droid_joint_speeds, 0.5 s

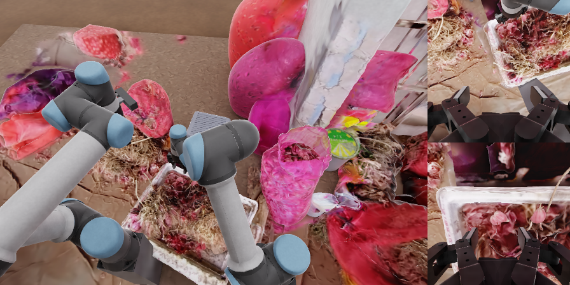R joints -149 -43 99 -142 -84 53, 439 149 477, -12 4 -99, -38 -93 1, 56. L joints -203 -117 116 -90 -89 19, 330 309 904, 2 1 -100, -67 -75 -2, 85. Camera -171 -45 1630, 57 2 -82, 8 -100 3

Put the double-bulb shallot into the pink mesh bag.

[0.03, 0.23, -0.02, -0.24, 0.00, 0.01, 0.34, 0.00, 0.00, 0.00, 0.00, 0.00, 0.00, 0.00]
